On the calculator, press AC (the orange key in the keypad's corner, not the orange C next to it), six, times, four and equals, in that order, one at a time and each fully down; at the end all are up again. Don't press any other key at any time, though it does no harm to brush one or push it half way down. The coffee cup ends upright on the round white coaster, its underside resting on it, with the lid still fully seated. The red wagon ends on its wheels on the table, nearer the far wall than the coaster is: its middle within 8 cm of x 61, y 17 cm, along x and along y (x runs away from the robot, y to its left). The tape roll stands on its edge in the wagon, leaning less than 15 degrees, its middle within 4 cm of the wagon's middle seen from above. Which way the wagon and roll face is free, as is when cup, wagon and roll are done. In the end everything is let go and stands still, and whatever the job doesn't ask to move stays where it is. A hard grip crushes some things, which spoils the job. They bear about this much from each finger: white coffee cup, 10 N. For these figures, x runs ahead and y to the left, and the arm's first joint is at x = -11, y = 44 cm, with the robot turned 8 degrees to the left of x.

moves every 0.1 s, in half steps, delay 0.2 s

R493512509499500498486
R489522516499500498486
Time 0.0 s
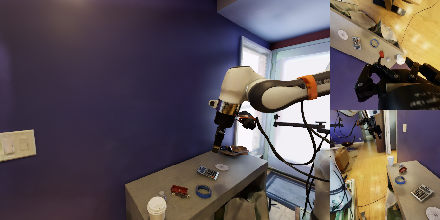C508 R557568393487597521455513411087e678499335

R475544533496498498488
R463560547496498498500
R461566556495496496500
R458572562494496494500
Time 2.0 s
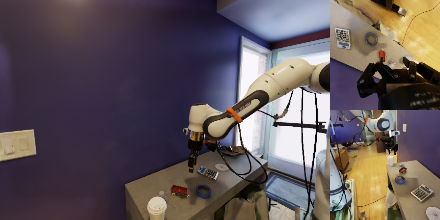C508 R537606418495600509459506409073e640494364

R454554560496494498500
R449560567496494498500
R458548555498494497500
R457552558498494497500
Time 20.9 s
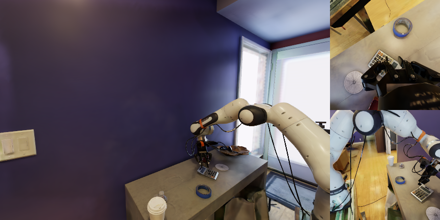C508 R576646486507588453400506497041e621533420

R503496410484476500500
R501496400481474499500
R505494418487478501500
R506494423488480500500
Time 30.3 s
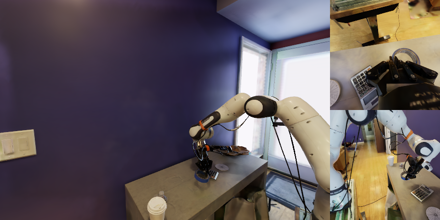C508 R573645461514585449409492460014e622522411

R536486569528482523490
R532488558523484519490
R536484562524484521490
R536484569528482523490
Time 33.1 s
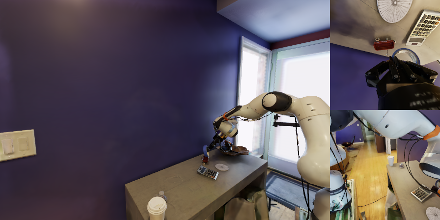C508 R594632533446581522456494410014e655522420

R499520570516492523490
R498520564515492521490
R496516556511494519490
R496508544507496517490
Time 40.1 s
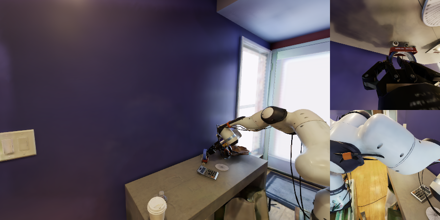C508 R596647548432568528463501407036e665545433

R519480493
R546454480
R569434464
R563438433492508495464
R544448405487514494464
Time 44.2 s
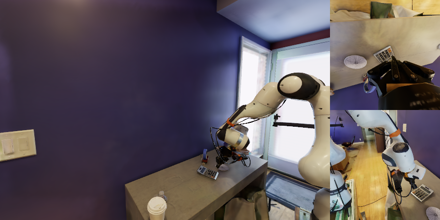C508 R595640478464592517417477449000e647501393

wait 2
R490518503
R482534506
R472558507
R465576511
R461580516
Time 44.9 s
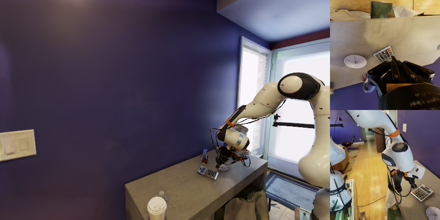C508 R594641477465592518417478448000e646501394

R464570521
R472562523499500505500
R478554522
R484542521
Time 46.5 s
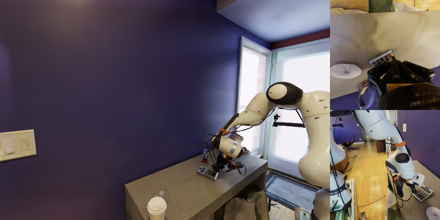C508 R589655479464592517417477449000e647511409

R499508498
R499508498
R501508497
R501508497
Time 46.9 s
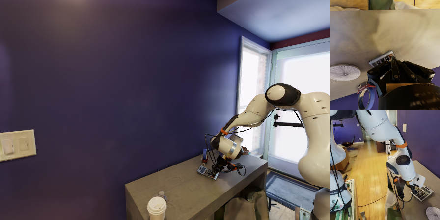C508 R588657479463591517418476449000e647513411

R501510497
R501512497
R501512497
R502512496
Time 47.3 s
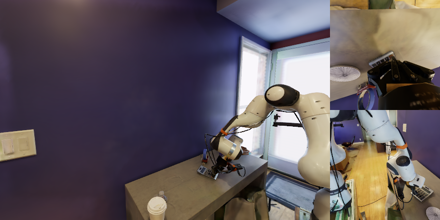C508 R588658480463591517418476449000e648514412

R502512496
R502512496
R502512496
R502512496
R502512496
R502512496
R502492496
R502472496
R505464516
R508458533
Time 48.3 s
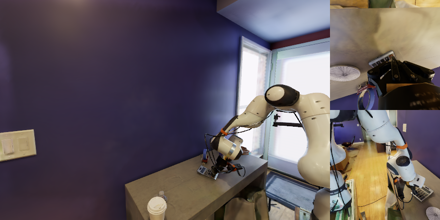C508 R588658480463591518418477449000e648514413

R511462554
R510470561
R508478558
R505486548
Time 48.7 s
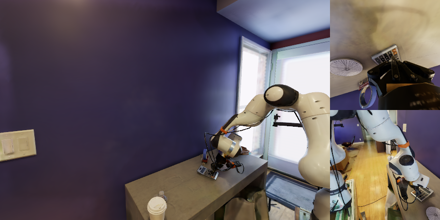C508 R589656487463591519418477448000e647513412

R501492530
R497502511
R496508500495500499500
R496512493495500499500
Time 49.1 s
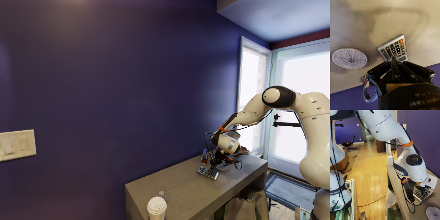C508 R590654495462591519418477448000e646514413

R498512492495500499500
R499508494
R499502494
R500498496
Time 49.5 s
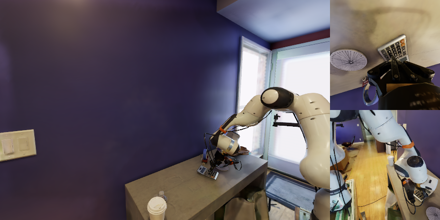C508 R590656495462591518418476448000e646515414

R500496496
R500494496
R500494496
R501494495
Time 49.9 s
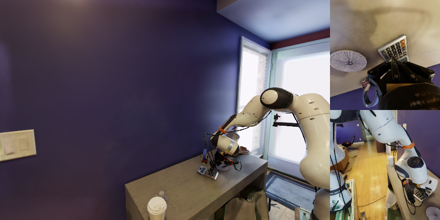C508 R590656495462591518418476448000e646516414

R501496495
R500498493
R501500495
R502502496
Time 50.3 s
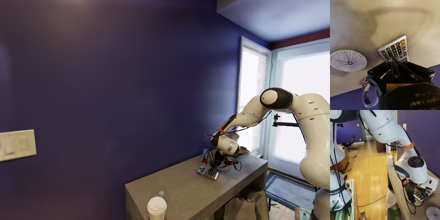C508 R590657495463591518418476448000e645516415

R502506496
R502510496
R501514497
R501518497
R501522497
R500518500
R501514502
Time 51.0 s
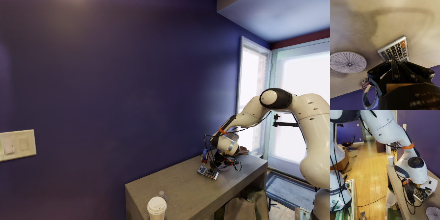C508 R590658494463591517418476449000e645516415

R501514502
R501514502
R501514502
R501514502
R501514502
R501514502
R501492502
R501472502
R501466509
R500460516
R500464528
R499472533
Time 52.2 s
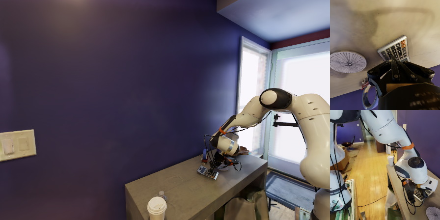C508 R590657495463591517418476448000e645517415

R497478527
R497490515
R497500506
R497506499
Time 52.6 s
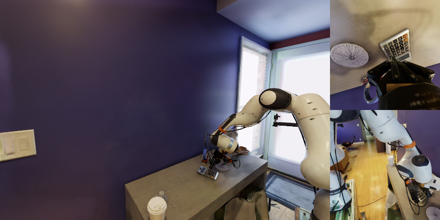C508 R590655499463591518418477448000e644516414

R497510499
R497506502
R498502504
R498498504
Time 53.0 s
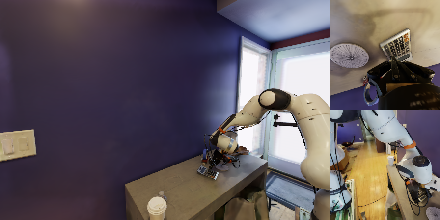C508 R590656500463591517418476448000e644517415

R498496504
R498496504
R498496504
R498496504
hold
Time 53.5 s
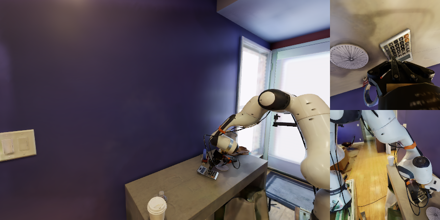C508 R590656500463591517418476448000e644517415

R500502500
R499506498
R499510498
R500512500
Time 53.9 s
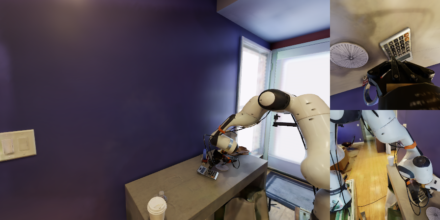C508 R589656500463591517418476448000e644517416

R500514500
R501516502
R501516502
R500516504
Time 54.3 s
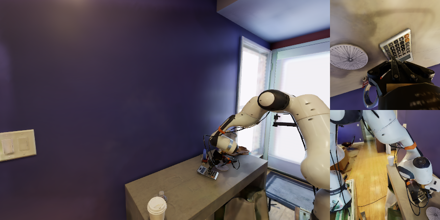C508 R589657500463591517418476449000e644518416

R502514503
R502514503
R502514503
R502514503
R502514503
R502514503
R502514503
R501514502
R501492502
R501472502
R495466484
R490460464
R487466434
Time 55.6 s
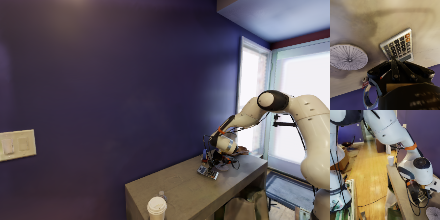C508 R589657500463591517418476448000e644518416

R486472413
R492478407
R499482415
R508486439
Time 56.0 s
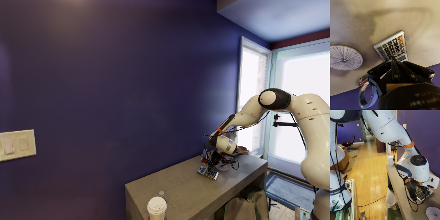C508 R585656495462591516418476448000e643516414

R517492462
R516494484
R511494496
R508492498
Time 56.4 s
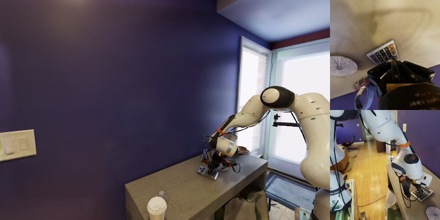C508 R584656487463591516418475449000e643515412

R505492497
R505492497
R505492497
R505492497
R505492497
R505494497
R504494495
R504498495
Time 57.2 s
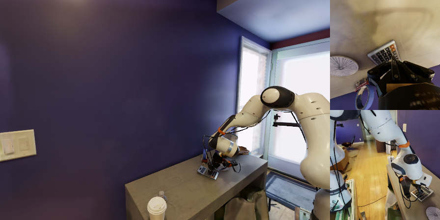C508 R584656488463591517418476449000e644515412

R504502495
R504506495
R504508495
R502512496
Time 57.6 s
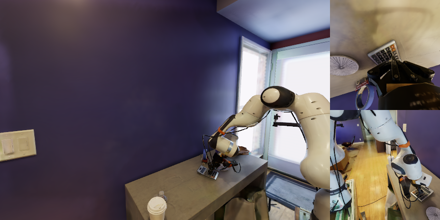C508 R585656488463591517418476448000e644514412

R502516496
R501520497
R501524497
R499522498
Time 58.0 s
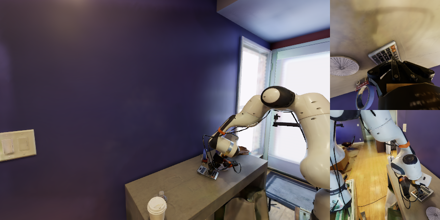C508 R585657487463591517418477448000e644515413

R498518501
R498514501
R498514501
R498514501
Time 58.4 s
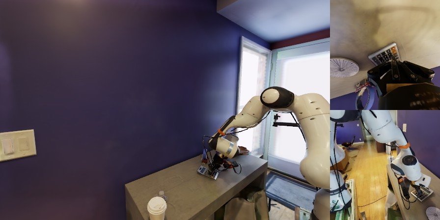C508 R585658487463591518418477448000e644515414

R498514501
R498514501
R498512501
R498512501
R498512501
R498492501
R498472501
R513466506
R527460510
R548466511
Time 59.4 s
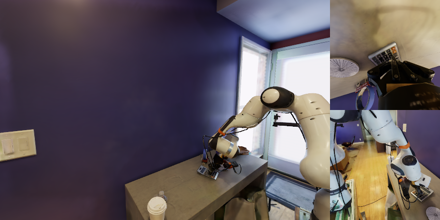C508 R585658487463591518418477448000e645515414

R562472510
R566480505
R555484498
R533490492
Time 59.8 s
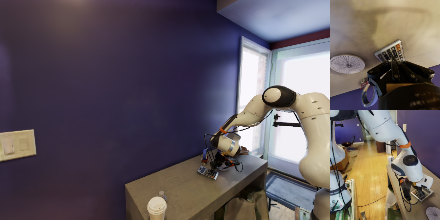C508 R591656490463591519417477449000e647514413

R513492487
R500494488
R495496491
R496496493
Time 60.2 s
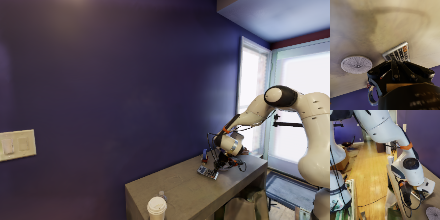C508 R596656492463591519417477449000e649514413

R496496493
R496496493
R495494496
R495494496
R495494496
R496492498
R500492500
R501496502
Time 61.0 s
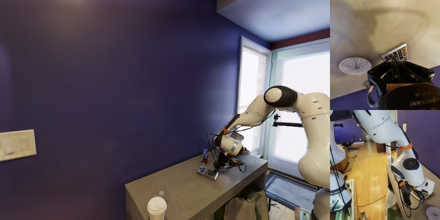C508 R596657491463591518417476449000e649514413

R503500501
R503504501
R503508501
R503514501
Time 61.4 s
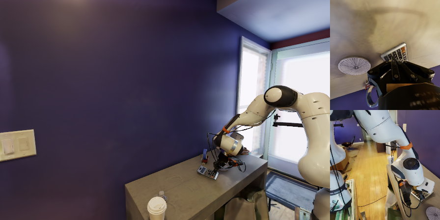C508 R595657490463591517418476448000e649514413

R503518501
R503522501
R503526501
R502524503
R503520505
R502516508
R503514510
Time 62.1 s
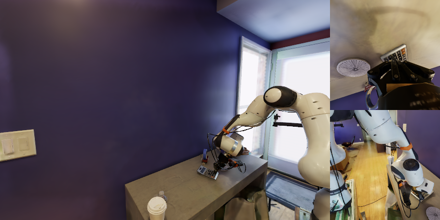C508 R595658490462591516418475448000e649515413

R503514510
R503514510
R503512510
R504512507
R503512505
R502512503
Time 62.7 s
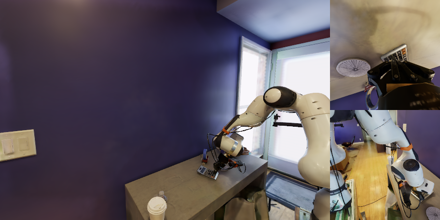C508 R595658490462591516418476448000e649515414

R504512502
R503512501
R503496501
R503480501
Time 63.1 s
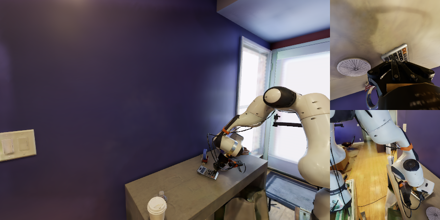C508 R595658490463591517418476448000e649515414

R491444489496504500540
R481408476488508500540
R462408451478514502540
R445416430470520504540
R450438423470520504540
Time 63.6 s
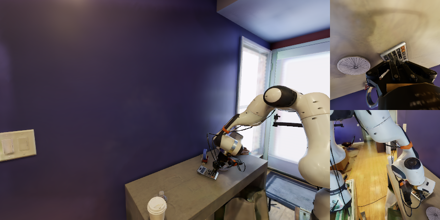C508 R595656491463591516418475449011e649514413

R453462412464522502540
R455476408462524502540
R468482422466522501540
R462480420464524502532
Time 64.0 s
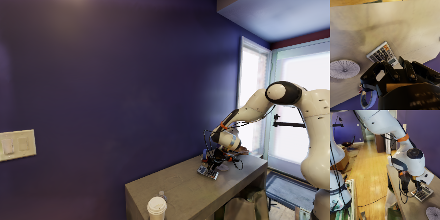C508 R584648483460591506415465461051e644508405

R458478416462526502524
R467476429467522503515
R459474427464524502506
R454474422461526504500
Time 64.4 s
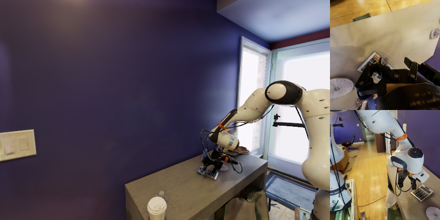C508 R577649474458591495412458476085e641508404

R463474436467524503500
R453472432465526504500
R444470428462528506500
R454470441468524505500
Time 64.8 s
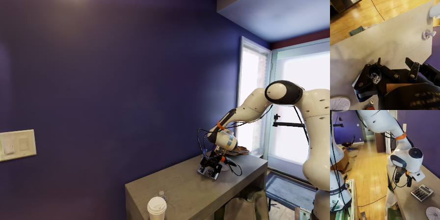C508 R572649466456589486412455489088e640508403

R446472436465526507500
R441472431460528507500
R431474422454532509500
R426476418449532509500
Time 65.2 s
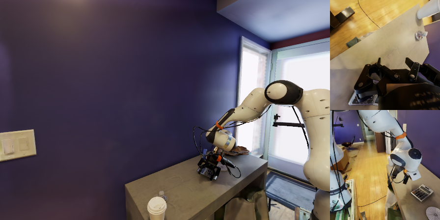C508 R565648457452585477413452507088e639508403

R424480417449534509500
R422482418447534508500
R422482418447534508500
R420482419447534508500
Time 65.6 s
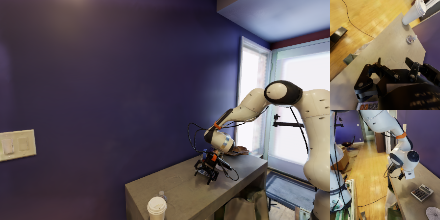C508 R557647447445578469417452527088e638508403

R440482442461526504500
R440482442461524504500
R436480438457526506500
R447478450465522507500
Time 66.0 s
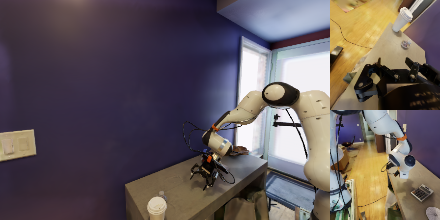C508 R547647437437568461424457548088e636510405

R443480443462524506500
R437480437457526506500
R448480447464522505500
R444482440461522504500
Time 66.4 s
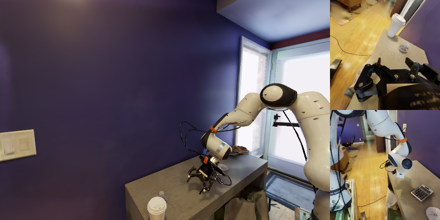C508 R539646429430558458432464563088e634512407

R440480433459524505500
R448480443464520505500
R444482436461520504500
R443480434461522504500
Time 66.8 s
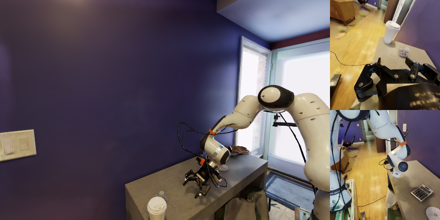C508 R532646422425551457439471574088e633515409

R447480441464522505500
R450480443465520504500
R456482449470516504500
R462480455472514503500
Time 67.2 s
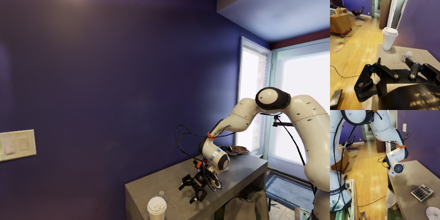C508 R524646413419541458448483584088e630518412

R466480462476512503500
R469480467479512503500
R473480474480510502500
R477480476483508503500
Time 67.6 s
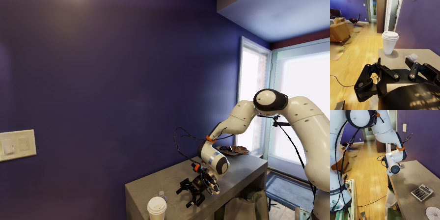C508 R519646407416536459453491588088e629520413

R478480478483508503500
R477480481485508502500
R476480479485508502500
R478480483488506503500
